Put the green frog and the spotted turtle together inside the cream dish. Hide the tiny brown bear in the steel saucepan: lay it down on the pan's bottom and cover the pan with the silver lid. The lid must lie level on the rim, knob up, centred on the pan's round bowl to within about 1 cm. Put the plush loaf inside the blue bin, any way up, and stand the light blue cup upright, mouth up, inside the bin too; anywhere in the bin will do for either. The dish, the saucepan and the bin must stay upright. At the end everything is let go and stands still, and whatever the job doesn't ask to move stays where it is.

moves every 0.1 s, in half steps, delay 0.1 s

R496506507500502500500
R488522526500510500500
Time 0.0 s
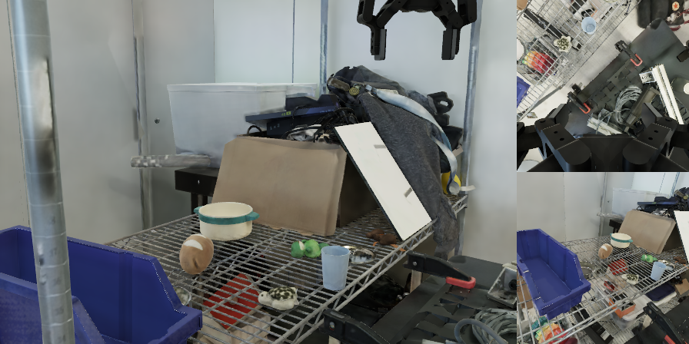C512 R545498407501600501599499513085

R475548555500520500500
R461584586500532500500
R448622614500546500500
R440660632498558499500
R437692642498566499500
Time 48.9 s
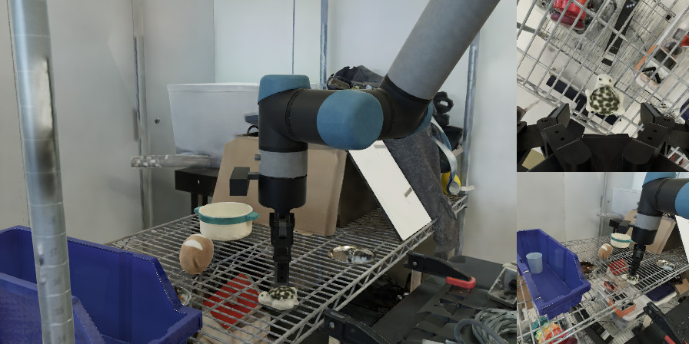C512 R505580429500600500503500600082

R502506499
hold
hold
hold
hold
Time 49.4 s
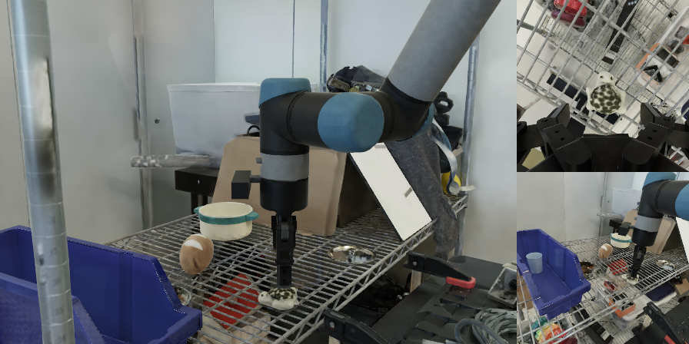C512 R505581428500600500502500600082

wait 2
R498516501
R499550504
R501568502
R501560502
R502544501
R502526501
R502512499
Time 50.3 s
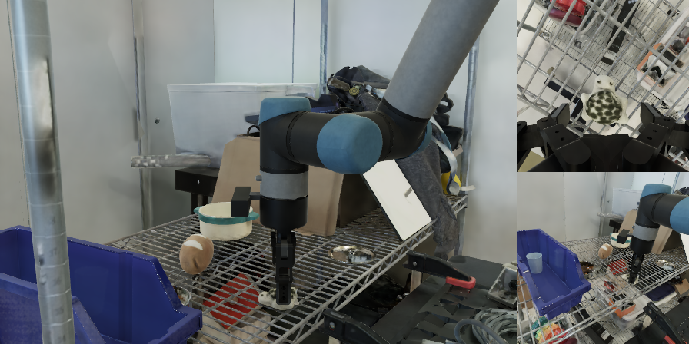C512 R505589429500600500503500600082

R502506499
hold
hold
hold
hold
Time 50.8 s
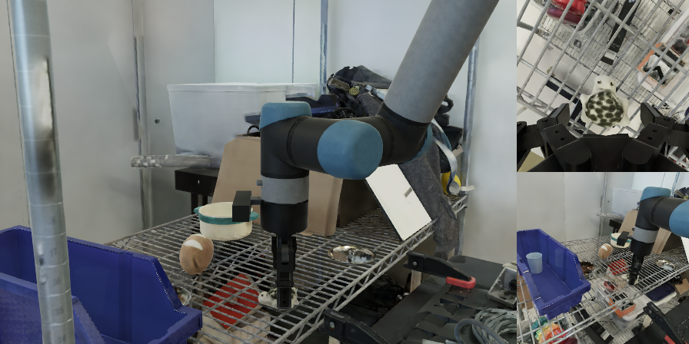C512 R506590429500600500503500600082

hold
R500498500500500500460
R500500500500500500460
R500500500500500500460
R499498502
R499498502500500500460
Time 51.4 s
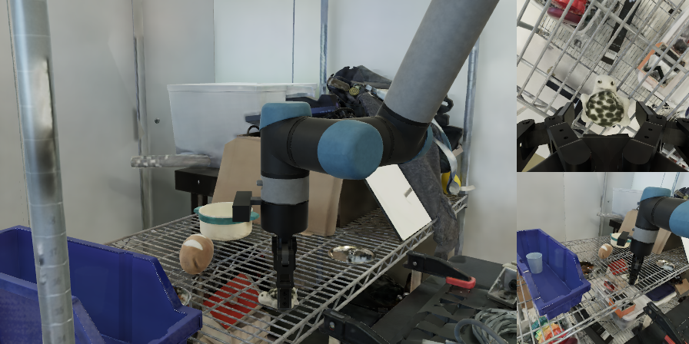C512 R506590429500600500502500600065

R499500502500500500460
R498498501500500500460
R498498501500500500460
R498478501500500500460
R498458501
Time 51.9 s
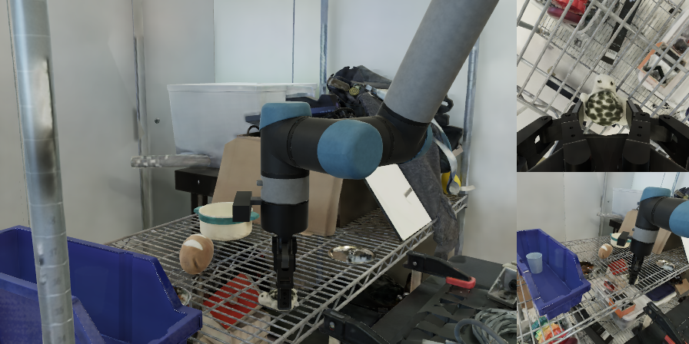C512 R506590429500600500502500600047

R493424515501486502490
R489394528501474504490
R479376556500462506490
R471366579500452506490
R466370598500450506490
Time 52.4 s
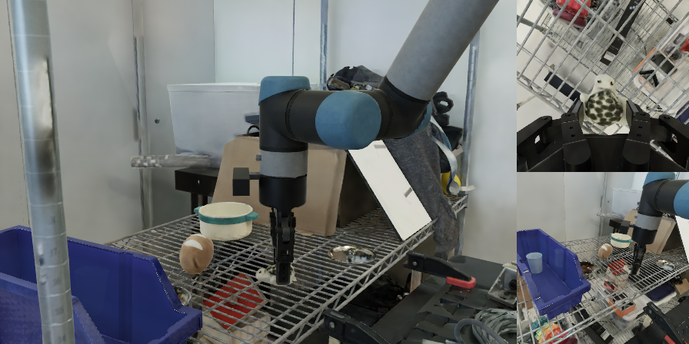C512 R504579432499600500494500600047

R462378610500450506490
R464400602498458506490
R467418592499466504490
R478444564499476502490
R485466541499486502490
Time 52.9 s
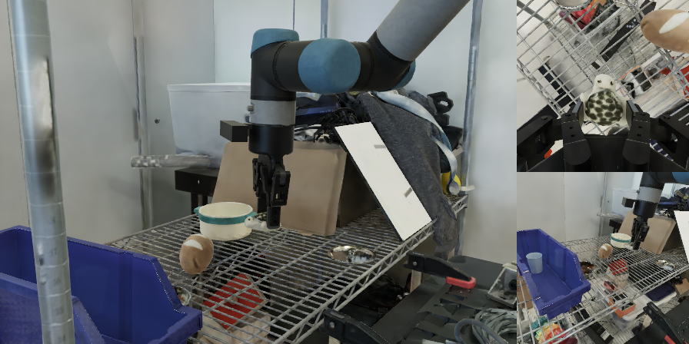C512 R499562447496600499470500596047

R493484523500492500490
R496494511
R498500506
hold
R500504500
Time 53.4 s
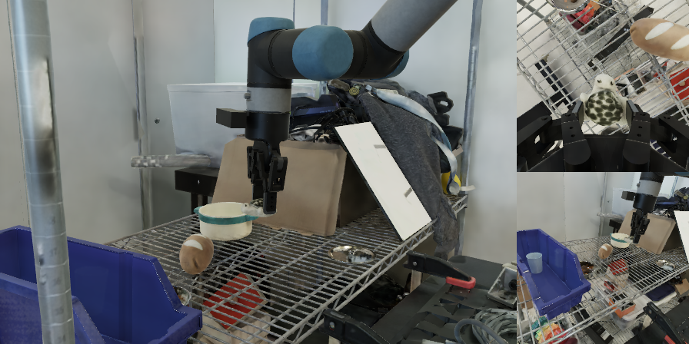C512 R498558451496600499466500594047

R500504500
R501504498
hold
hold
hold
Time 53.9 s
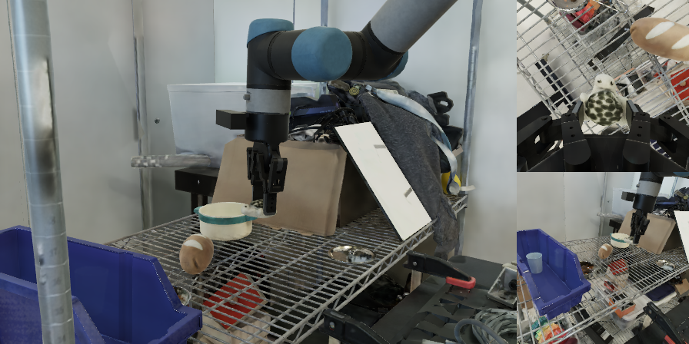C512 R498559451496600499466500594047

hold
R499500504500498500490
R490500520498492499490
R478500545498482501490
R462500574496470501490
R449502606496458501490
R439504630494446500490
R433508651493436502490
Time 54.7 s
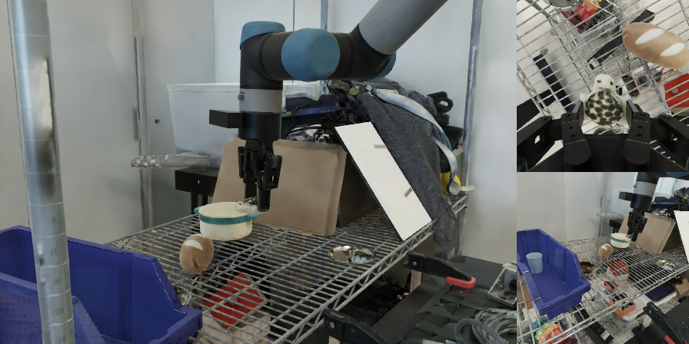C512 R494559459496600497456501590047

R430514667493428504490
R429522675493424504490
R435528679490420505490
R440534674489418507490
R449540664489418507490
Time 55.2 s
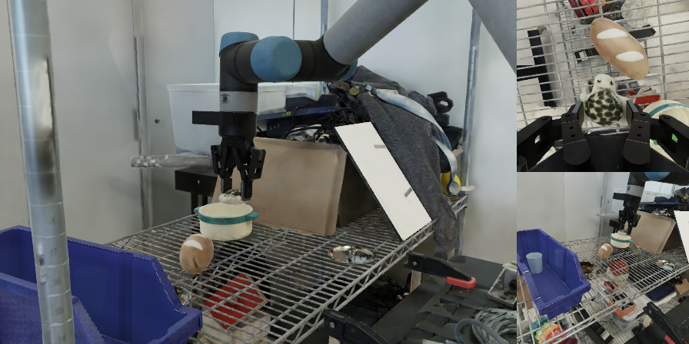C512 R483561483497600492426504567047

R457544652491422510490
R466546636491426510490
R474544618491432510490
R483542597493442508490
R489534576494452506490
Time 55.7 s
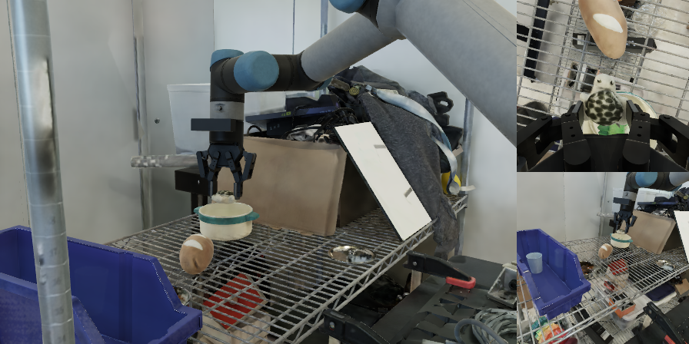C512 R476568505498599486406503533047

R494526555496466505490
R498516535497478503490
R498510520497488503490
R501504511499494502490
R500502506
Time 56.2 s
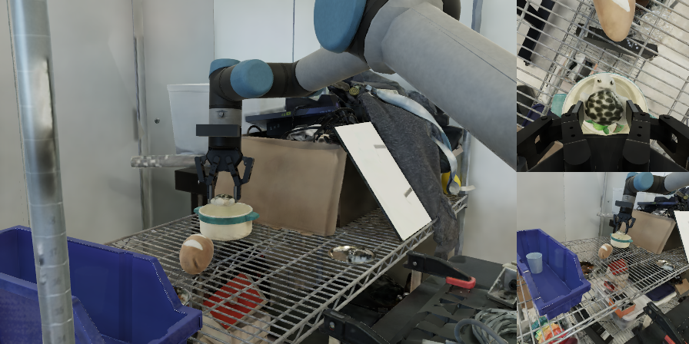C512 R475572513498599483401501516047

hold
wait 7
R501510498
R501518498
R501526498
R501530498
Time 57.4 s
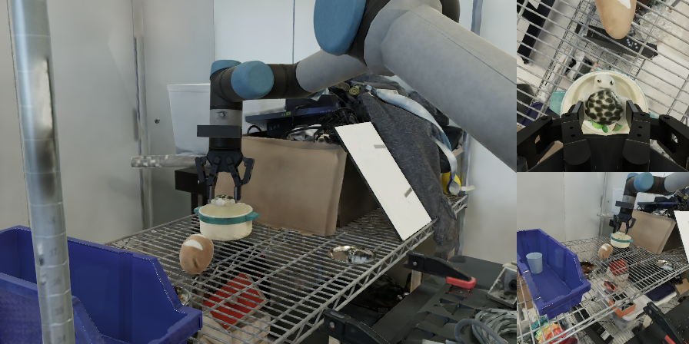C512 R475572514497599483401500515047

R501532498
R501530498
R501526498
R501526496
R501524496
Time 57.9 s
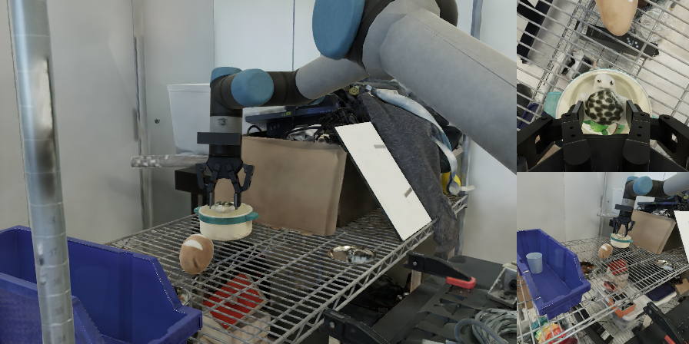C512 R475576514497599483401500515047

R501522496
R501522496
R501520496
R501518496
R501516496
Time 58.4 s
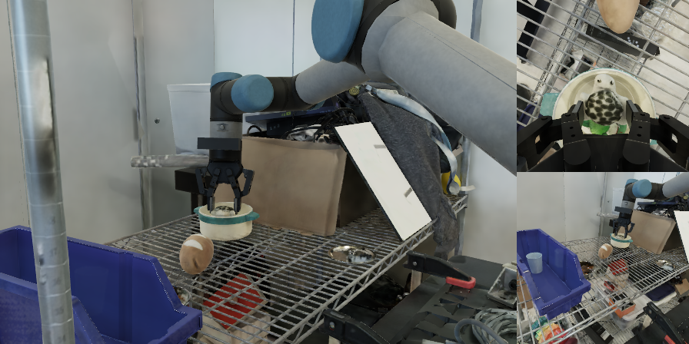C512 R475579514497599484401500515047

R501516496
R501514496
R501514496
R501512496
R501512498
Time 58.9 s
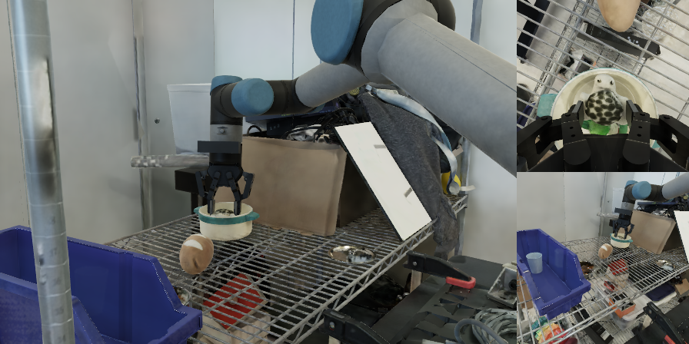C512 R475581514497599484401500515047

R501512498
R501512498
R501512498
R501510498
R501510498
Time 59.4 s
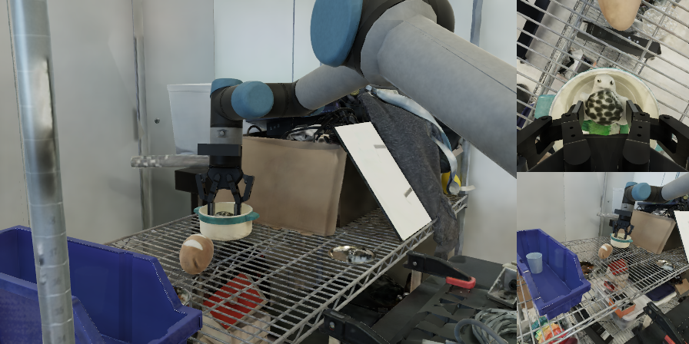C512 R475582514497599483401500515047

R501510498
R501510496
R501508496
R501508496
R501506496
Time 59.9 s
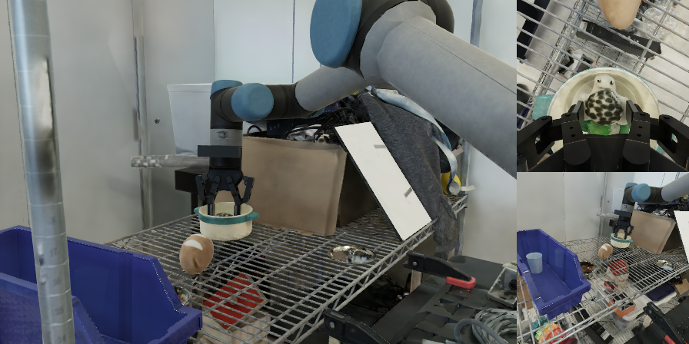C512 R475583514497599483401500515047

R501506496
R501504498
hold
hold
hold
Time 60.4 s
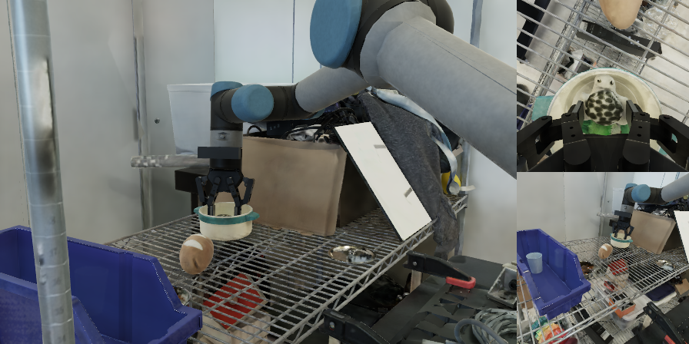C512 R475584514498599483401500515047

hold
hold
R500498500500500500514
R500496500500500500513
R500496500500500500513
R500496500500500500513
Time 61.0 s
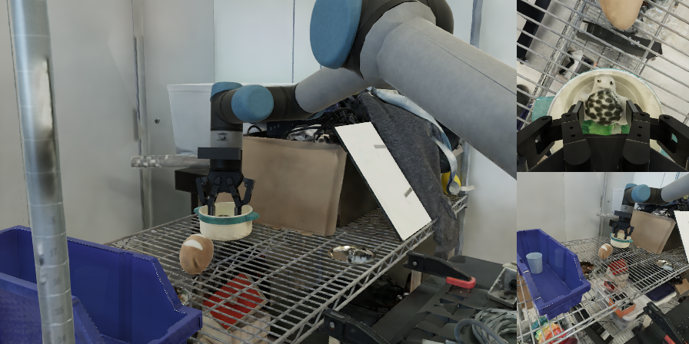C512 R476584514498598483401500515047

R499496502500500500512
hold
R499480502
R500462500
R502428499500498500500
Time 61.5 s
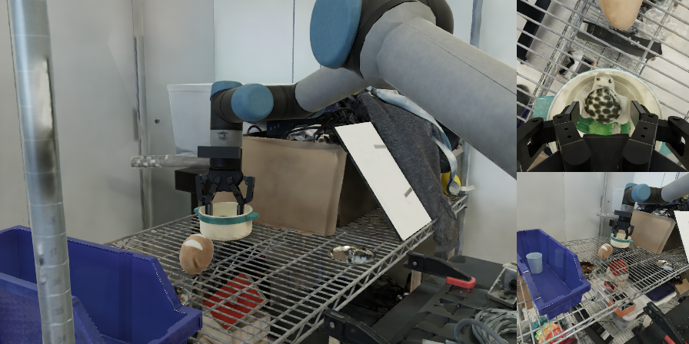C512 R475583514498598483401500515060

R505394497502496501500
R527370487504490501483
R549358477506486500483
R573362468506484500483
R590374459506482500490
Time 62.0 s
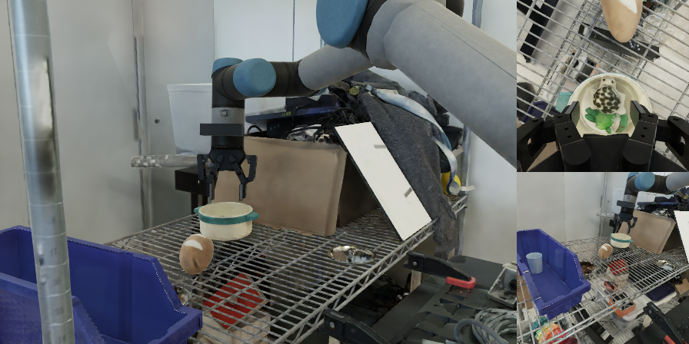C512 R478569512498599483401500512054

R588396460506484500493
R583418463506486500500
R559444472504492499500
R539464483
R522480490
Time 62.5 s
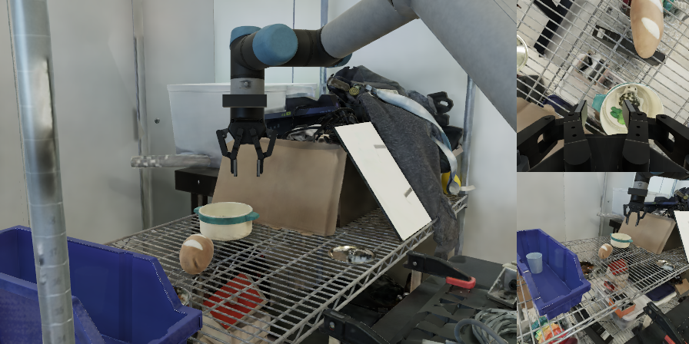C512 R489555507500599486400500504042

R512488495
R507492498
R504494499
R504496501
hold
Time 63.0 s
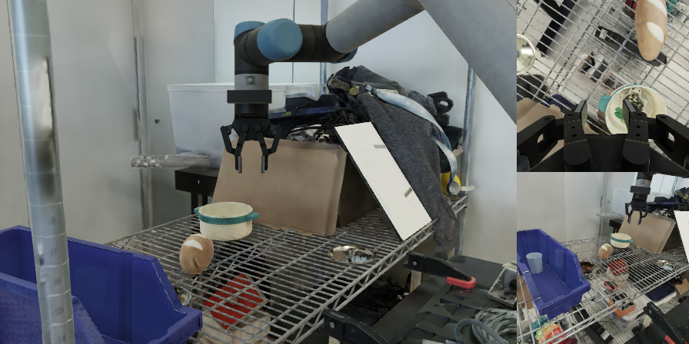C512 R491553506500599486400501504042

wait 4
R506506500500498500500
R525518499501494502500
R554536496503488503500
R589556490507482504500
R624576479509476505500
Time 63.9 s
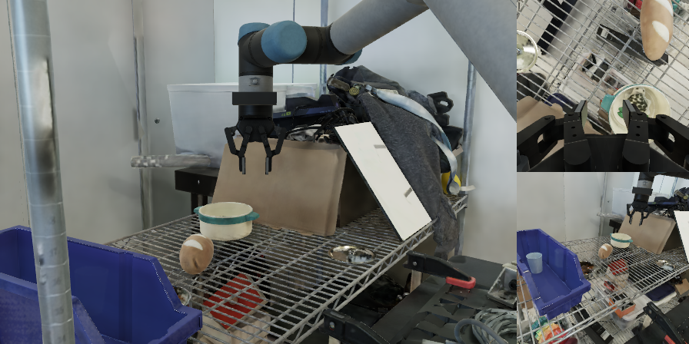C512 R495554506500599487400500502042

R652590463511470504500
R675600443514466502500
R685602421514464502500
R687598401515464500500
R679590388513464500500
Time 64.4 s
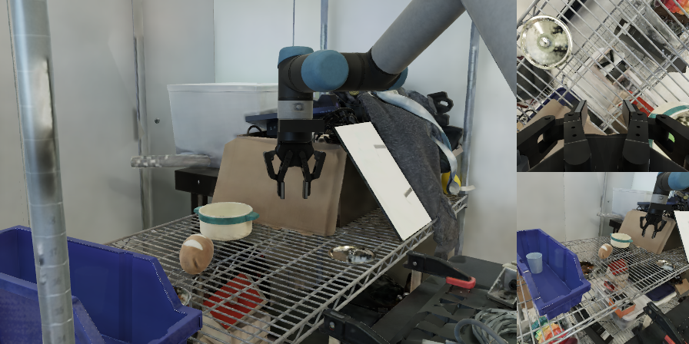C512 R520569499499600494401498484042

R661576384511468499500
R634562393509472499500
R599544415506480500500
R564528442504486499500
R536516465502492499500
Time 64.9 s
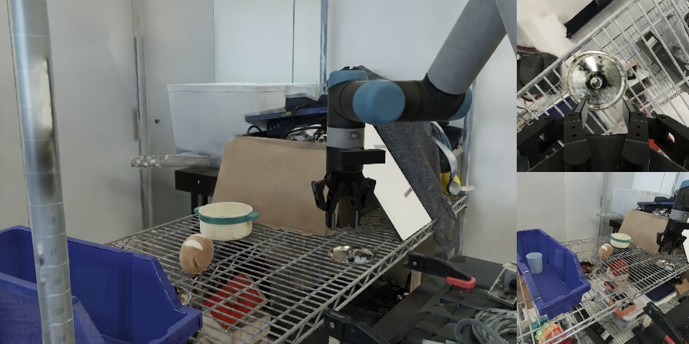C512 R540579485500600499404500471042

R519508481
R509504490
R504502495
hold
hold
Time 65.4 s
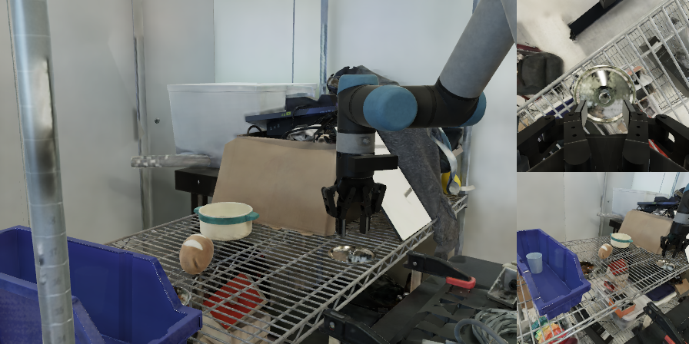C512 R543580482500600500405500468042

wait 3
R499518502
R499552502
R499568502
R500564500
R501548498
R501530498
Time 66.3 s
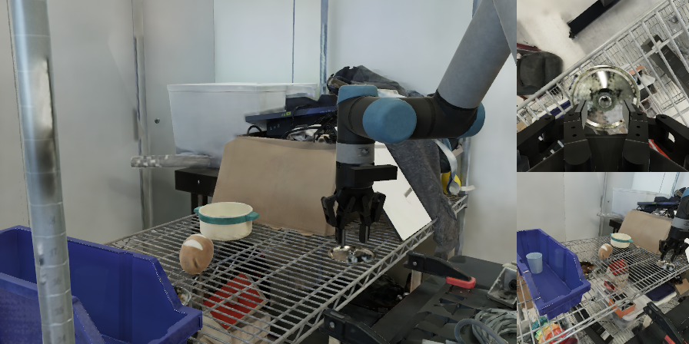C512 R543586482500600500405500468042

R501518498
R501512498
R501508498
R501504498
hold
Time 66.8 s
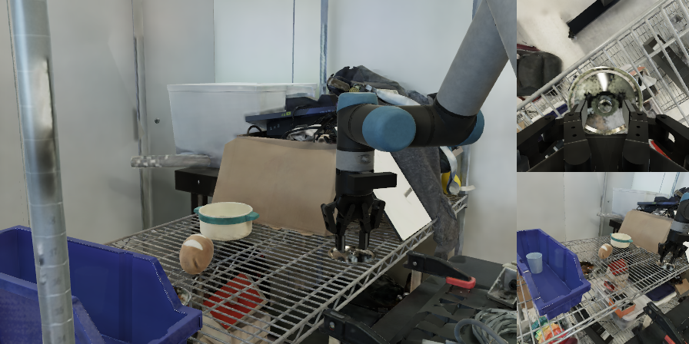C512 R543589482501600500405500468042

hold
hold
hold
R498500499500500500460
R498500499502500501460
R498500499502500501460
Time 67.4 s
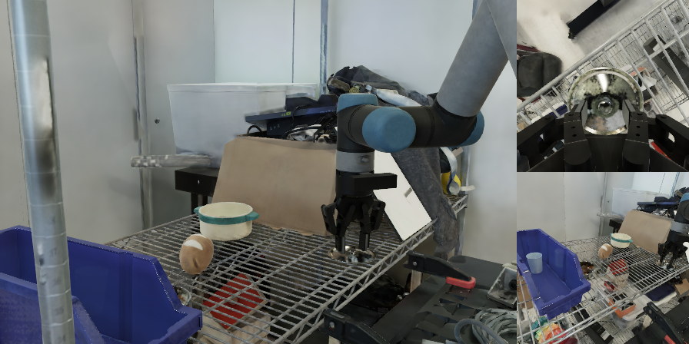C512 R543589482501600500405500468042

hold
R499500502500500500468
R499498502500500500482
R499498502500500500484
R500500500500500500484
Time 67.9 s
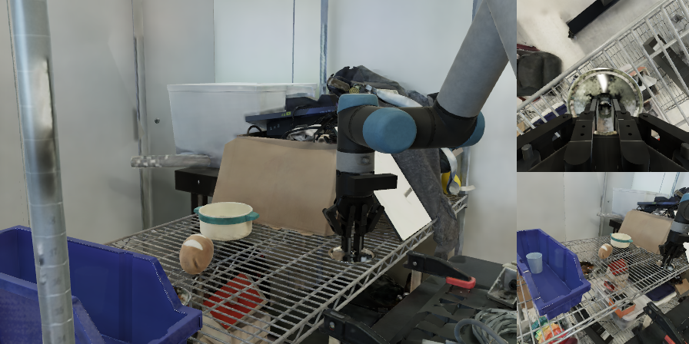C512 R543589481500600500405500468016

R500482500500500500484
R499464502
R484436491500494500490
R468414482500486500490
R442398463500480500490
R422390449500476500490
R404388437500476500490
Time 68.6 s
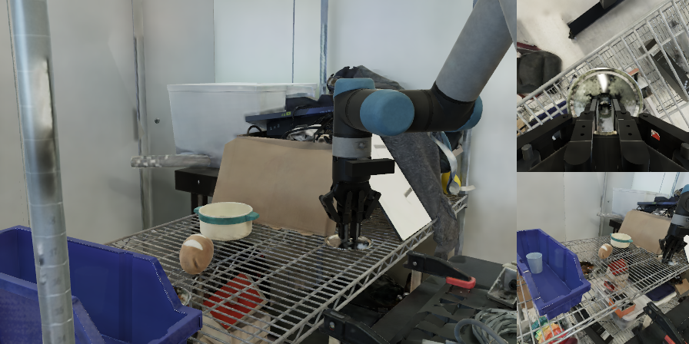C512 R540580479501600500407500464016

R394388430500476500490
R394396430502478501490
R396402430502480501490
R409418441501484502490
R424432449502486501490
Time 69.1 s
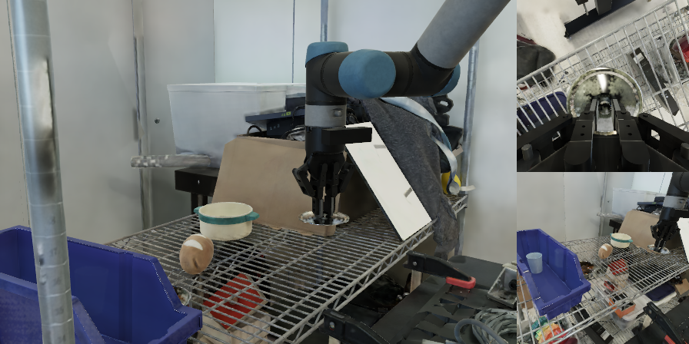C512 R525565469501600500412500453016

R447452467500492500490
R467468479
R482482490
R491488495
R496492499
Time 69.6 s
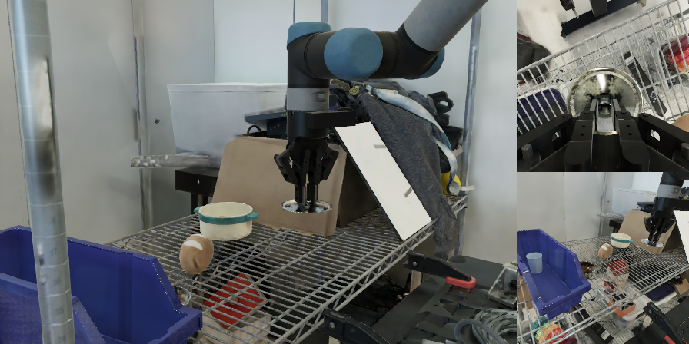C512 R517558464501600499414500449016

R498494501
hold
hold
hold
hold
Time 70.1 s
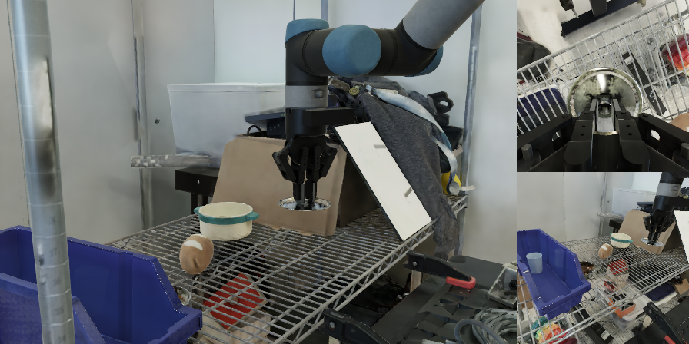C512 R517557464501600500414500449016

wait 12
R472508489500494500490
R399524461500478500490
R300548409500456500490
R313544415500458500490
R246564359500442500490
R303550385499456502490
R265566333499446502490
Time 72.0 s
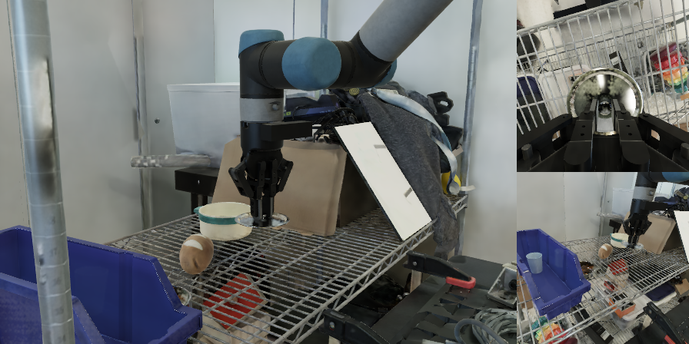C512 R493563453501600500424500434016

R322552366499458502490
R308560334500454500490
R336554347502460501490
R378542381502470501490
R420528419502480501490
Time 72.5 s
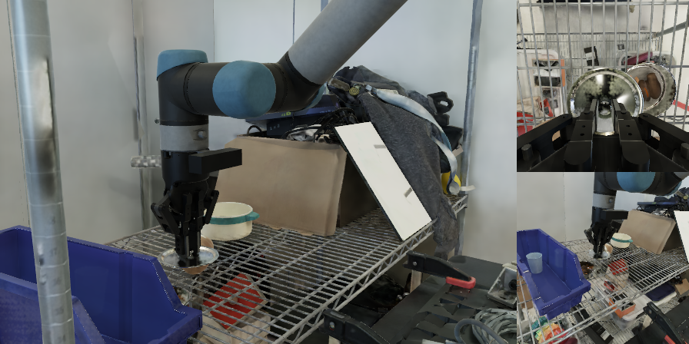C512 R465572431500600500442500419016

R455516455500488500490
R475506478
R486502490
R493500496
R497500497
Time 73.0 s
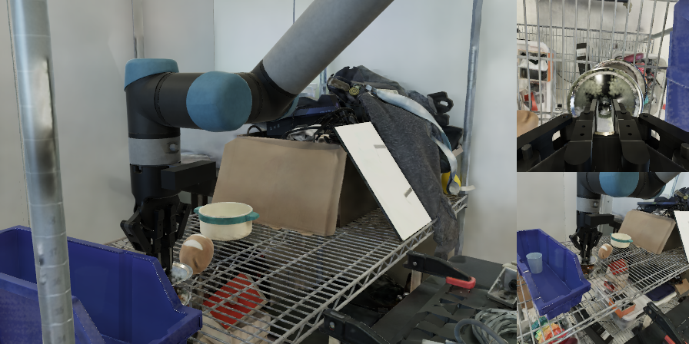C512 R457575423500600500448500415016

hold
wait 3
R502514492
R505540476
R506554468
R507548471
